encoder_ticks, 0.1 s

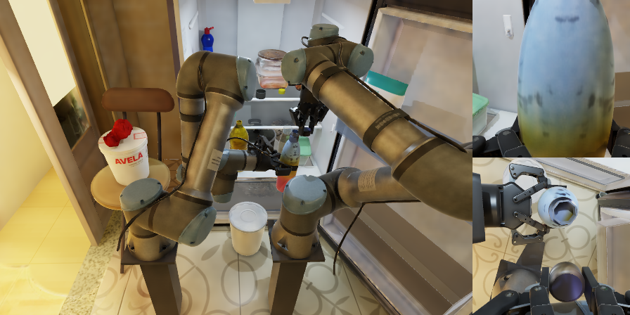R joints -65 -45 -123 -102 90 6, 219 -272 395, -1 0 -100, 32 -95 0, 33. L joints -115 -134 -142 75 44 15, 278 -260 216, 28 -92 -26, -96 -29 0, 68. Camera -567 -10 878, 80 -3 -60, -3 -100 2
1311,1535,648,886,3076,2114,33,737,519,428,2902,2551,2218,68

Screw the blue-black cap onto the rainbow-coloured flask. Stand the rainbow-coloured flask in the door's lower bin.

1322,1547,643,884,3074,2119,0,737,524,427,2894,2546,2226,28
